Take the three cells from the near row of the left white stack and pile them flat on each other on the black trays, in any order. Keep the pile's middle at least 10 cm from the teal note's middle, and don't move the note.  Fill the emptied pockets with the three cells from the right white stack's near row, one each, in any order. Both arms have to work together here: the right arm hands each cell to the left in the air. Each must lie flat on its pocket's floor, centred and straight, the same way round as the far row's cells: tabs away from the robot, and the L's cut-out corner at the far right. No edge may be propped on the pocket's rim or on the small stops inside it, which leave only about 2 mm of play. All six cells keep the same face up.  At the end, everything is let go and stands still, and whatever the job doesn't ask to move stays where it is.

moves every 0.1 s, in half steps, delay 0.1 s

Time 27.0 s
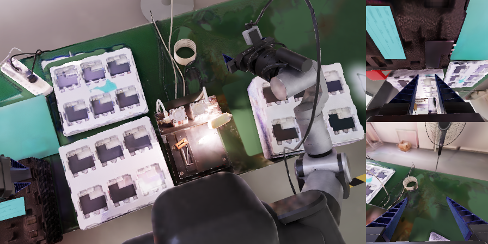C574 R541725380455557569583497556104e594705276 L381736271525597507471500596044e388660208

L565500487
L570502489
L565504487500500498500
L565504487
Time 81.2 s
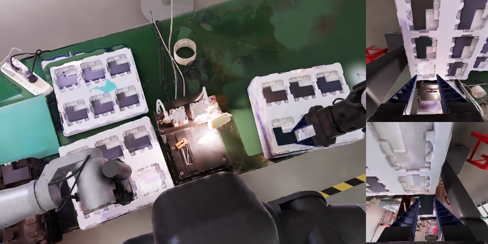C574 R586736304457589489523499403038e630663251 L460730268505600502463500593053e395655237

R435498481498496508490 L508494506496500510500e522512539
R437500481498496508490 L508494508496500508500
R435498481500496508490 L506496506496500506500
R431498481500498510490 L506498504496500506500
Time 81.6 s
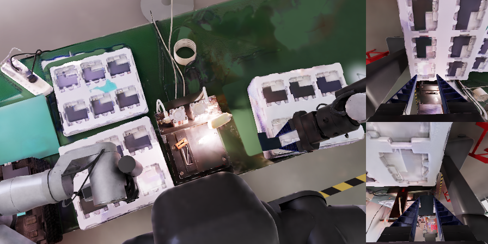C574 R573736300452587487524499403038e629665250 L461729269498600499464500593053e400656244

R435498481500498508490 L504496504498500506500
R437498481500496506490 L502498502
R433498479500496506490 Le504482506
R437498481500496506490 Le502478504
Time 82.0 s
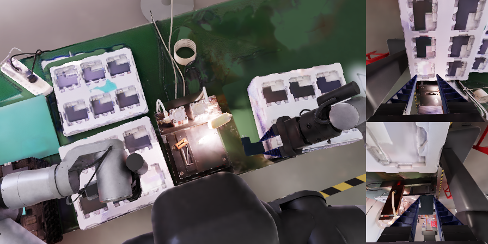C574 R557736295447584486525499403038e629668251 L462728269495600498464500593053e402656248

R437498479
R433500479
R437498479
R437498479e491518522
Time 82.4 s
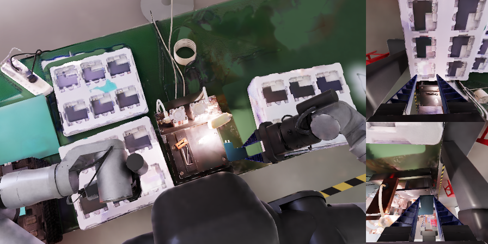C574 R544736291446583486525499403038e628670254 L462728269495600498464500593053e402654248

R433498477e489520529
R433496479
R437498479
R435498479 Le502486502
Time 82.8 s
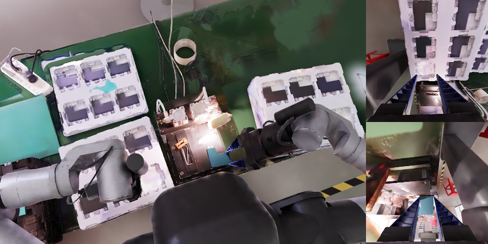C574 R532736287446583486525499403038e626673259 L462728269495600498464500593053e402653248

R435496477 Le502486502
R435496477
R433498477
R437498479
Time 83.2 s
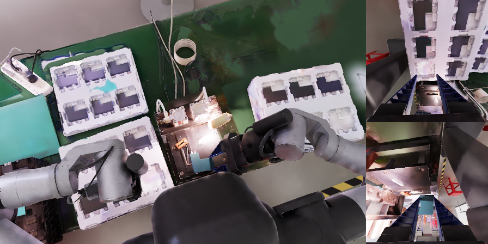C574 R519736282446583486525499403038e620679267 L462728269495600498464500593053e402652248

R435500481
R433502481
R435500481502494500490
R435500485502492498490
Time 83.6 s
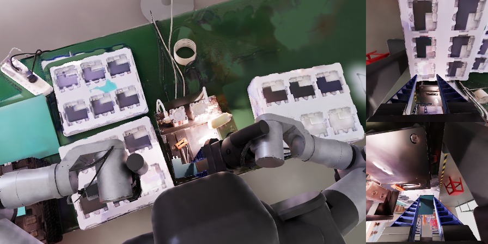C574 R504736277446583485526500403038e608691276 L462728269495600498464500593053e402652248

R431504489502492498490
R433504489502494498490
R435506489502494496490
R434506491502492496490
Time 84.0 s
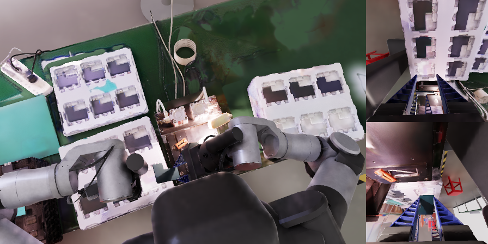C574 R492737275448584484529499404038e594698283 L462728269495600498464500593053e402652248

R436506493502492496490
R442506495504494496490
R450506496504494496490e434514511
R460506498502494498490e446512505
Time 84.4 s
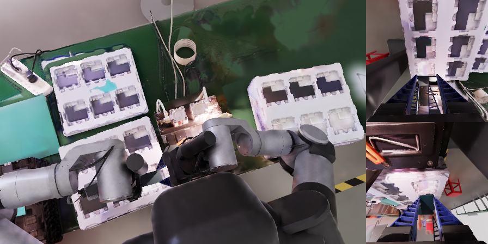C574 R477738272451585482533500406038e578702289 L462728269495600498464500593053e402652248

R468506500
R474506501502498498490
R484504501
R488502503502498498490
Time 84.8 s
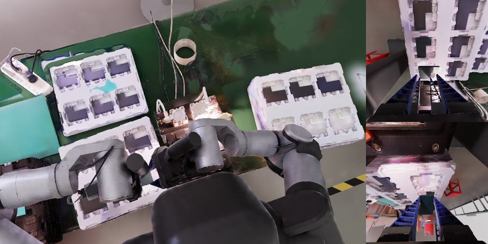C574 R472738272451585482535500406038e571704289 L462728269495600498464500593053e402652248

R488504503
R486504503502498498490
R488504503
R488502503502496498490
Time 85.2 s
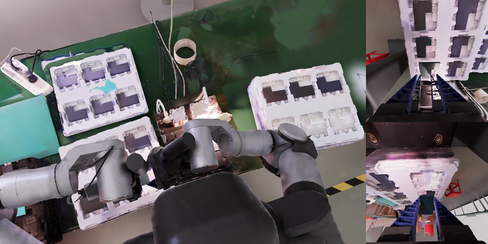C574 R469738271452586481535499406038e567704290 L462728269495600498464500593053e402652248

R488502503
R492502502
Le502490502
R500502504 Le502490502
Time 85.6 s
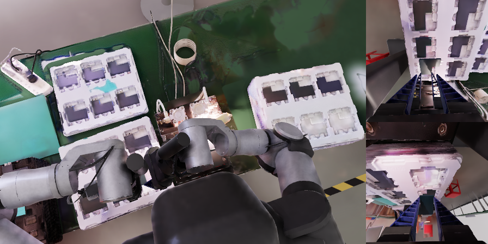C574 R467739271453586481536499407038e565703290 L462728269495600498464500593053e402652248

R500502504
R500502504
hold
hold
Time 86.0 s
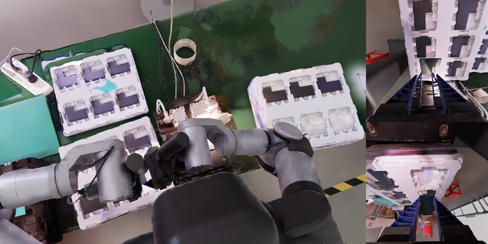C574 R467739271453586481537500407038e565703290 L462728269495600498464500593053e402651248

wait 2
L502514502
L506528502498500502500
L504532500
L502530498
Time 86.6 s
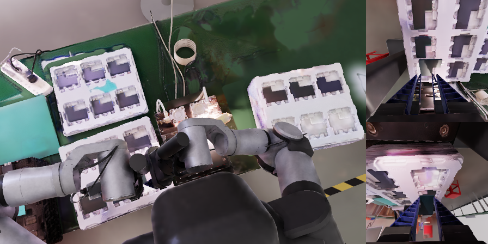C574 R467739271453586481537500407038e565703290 L462732269494600498464500593053e403652249

L498524498
L496520496
L496512498498500500469
L498504498498500500469
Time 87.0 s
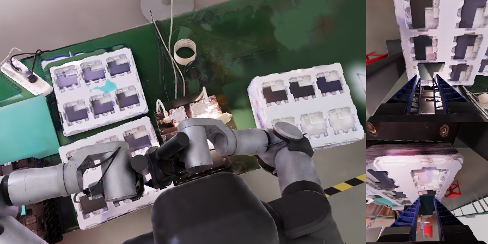C574 R467739271453586481537500407038e565703290 L462736269494600497464500593047e403655249

L500500500500500500481
L500500500500500500485
L502500500500500500485
L502500500500500500485
R502500500500500500514
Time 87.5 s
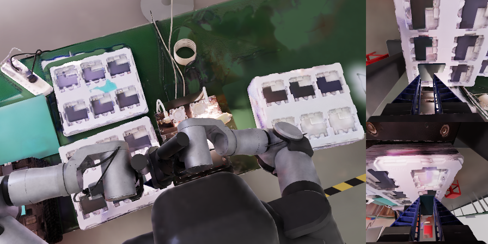C574 R467739271453586481537500407038e565703290 L462736269494600497464501593037e403655249

R502500500500500500514
R500500500500500500510
hold
hold
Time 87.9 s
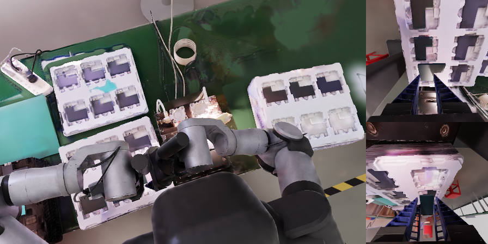C574 R467739271453586481537500407050e565703290 L462736269494600496464501593037e403655249

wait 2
R516502505
R533502512
R553498516498502498500
R563492513496502498500
R547494510
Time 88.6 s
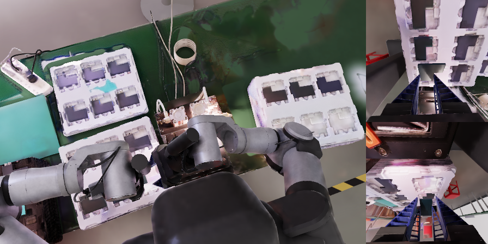C574 R476739273454587480537499407050e572702290 L462736269494600496464501593037e403655249

R549492510496500500500 L506504502502500496490
R562488507492500498500 L512506501504500490490
R559490513494502498500 L512506499504500490490
R555488509496502498500e549492482 L520510501505500486490
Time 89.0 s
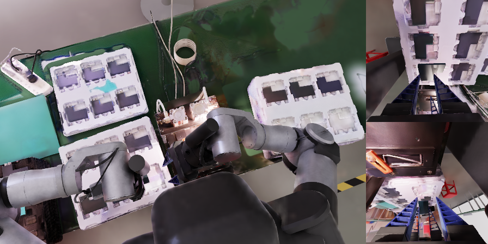C574 R487737275455586477537494407050e584700289 L464737269498600498463501593037e402656248

R555490509496502498500e547492480 L528514503507500482490
R550492508496500500500 L524514501507500484490
R530494507 L516508499506500490490
R520496505498502500500 L516510497504500492490
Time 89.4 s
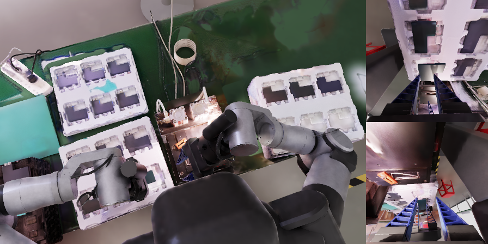C574 R498735276456586474537491408050e593697286 L468740270508600503463500593037e399659244

R518496503 L520516497504500492490
R518496505498502498500 L520516495502500492490
R514496503 L518514495502502494490
R510498502 L510508498e500518496
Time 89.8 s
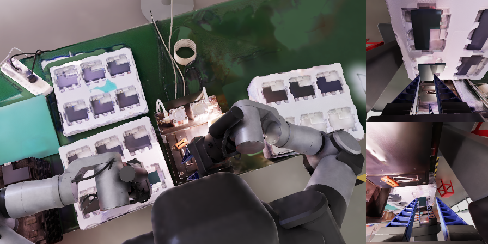C574 R501734277456586473536490407050e596696285 L472742270514599506463500593037e399661243

L506508494e502518498
L506508496
L508510496
L508510496
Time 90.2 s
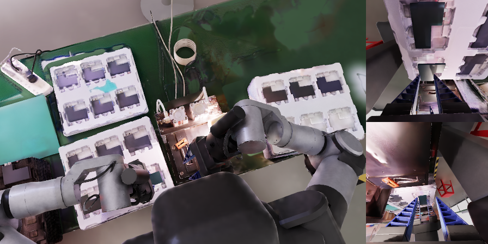C574 R502734277456586473536490407050e597696284 L473744270515599506464500593037e399664243

L508510494
L504508496
L502504498
hold
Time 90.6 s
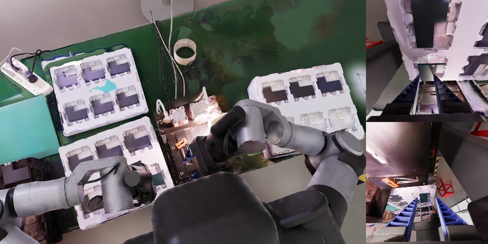C574 R502734277456586473536490407050e597696284 L475746269515599506464500593037e400666243

hold
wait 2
L496504500502498492490
L496508500505498486490
L496512498505498488490
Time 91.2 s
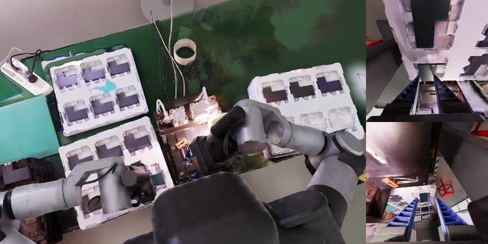C574 R502734277456586473536490407050e597696284 L474746269518598507463500593037e399666241

L500514496504500490490
L500508496502500494490
L500508496
L504510500502500496490
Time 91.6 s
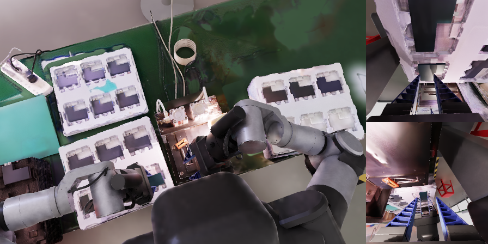C574 R502734277456586473536490407050e597696284 L474748269524597510463500593037e396667235

L504510500
L500508500502500492490
L500508500505500486490
L498510498505500484490
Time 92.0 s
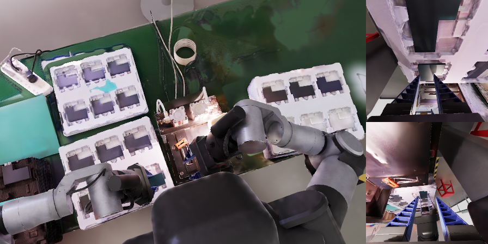C574 R502734277456586473536490407050e597696284 L475750269529595511463500593037e395667233

L498508496505500486490
L496504498504498492490
hold
hold
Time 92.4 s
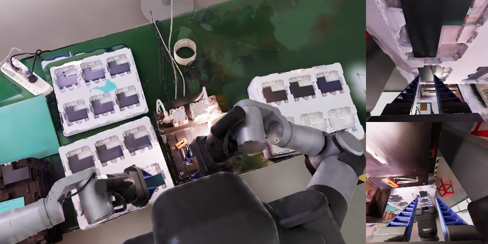C574 R502734277456586473536490407050e597696284 L474751269536592514463500593038e392667226

hold
hold
L500500500500500500514
L500500500500500500507
hold
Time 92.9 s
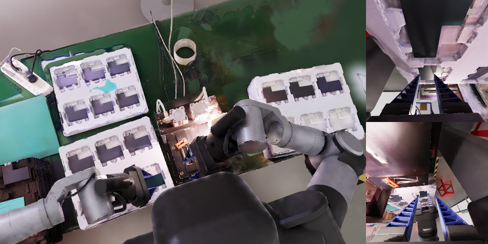C574 R502734277456586473536490407050e597696284 L474751269536592514463500593043e392667226

hold
hold
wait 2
L500488500
L500474500
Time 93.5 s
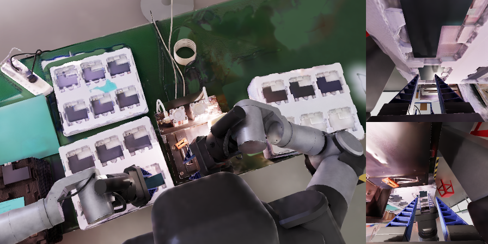C574 R502734277456586473536490407050e597696284 L474751269536592514463501593044e392666226

L496456504
L490446506
L484448511502502500525
L480454511502502500525
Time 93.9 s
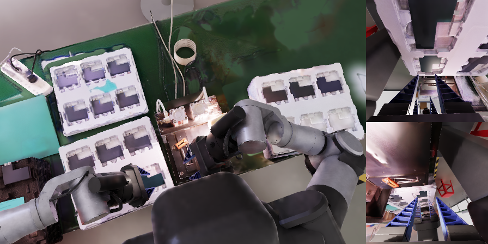C574 R502734277456586473536490407050e597696284 L473742269537592514463501593050e391660225

L488474509502500502515
L498492506
hold
hold
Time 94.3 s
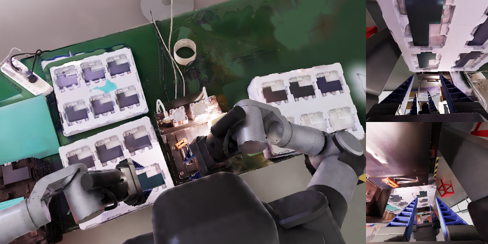C574 R502734277456586473536490407050e597696284 L471738270536592515463500593069e390656223

hold
hold
hold
hold
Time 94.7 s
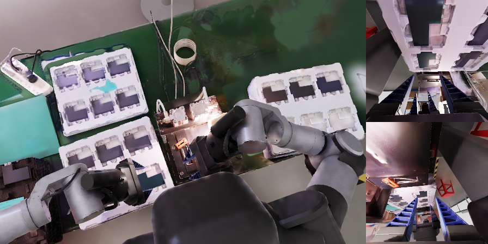C574 R502734277456586473536490407050e597696284 L471738270536592515463500593069e390656224

hold
hold
hold
hold
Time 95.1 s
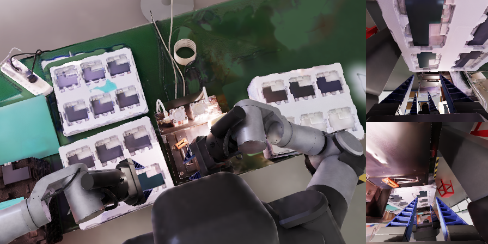C574 R502734277456586473536490407050e597696284 L471738270536592515463500593069e390656224

hold
hold
hold
hold
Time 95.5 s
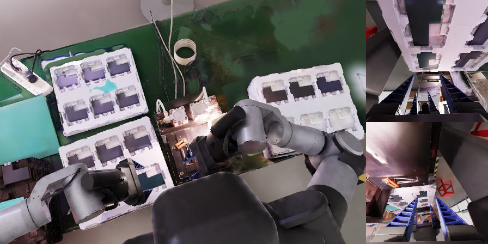C574 R502734277456586473536490407050e597696284 L471738270536592515463500593069e390656224

done
